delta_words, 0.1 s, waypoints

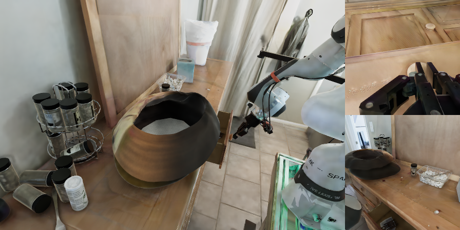R 408 678 887, -50 87 0, -33 -18 -93, 12. Camera 789, 3 53 85, 100 -6 0

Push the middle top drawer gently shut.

R left 50 away 20 tipaway 1 cw 1 tipleft 5 open 1
